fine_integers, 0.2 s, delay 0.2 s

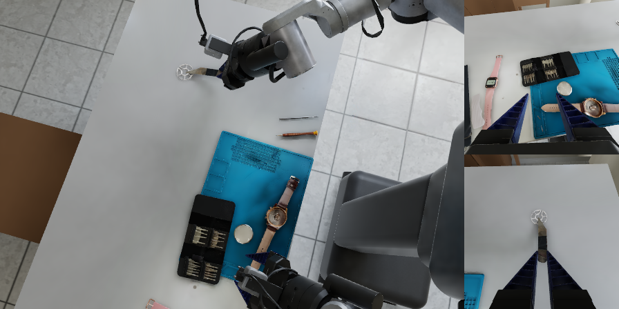R 547 -231 43, 59 -1 -81, 0 -100 1, 20. L 352 227 85, 70 -10 -71, -14 -99 0, 60. Camera 395 175 972, 6 -21 -98, -96 -28 0
54679,-23057,4284,29791,2,9727,1994,35239,22716,8495,28491,-1980,11744,5971

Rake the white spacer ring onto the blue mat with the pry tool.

52929,-22938,5547,30015,-43,9315,1528,35241,22725,8487,28483,-1986,11763,5987
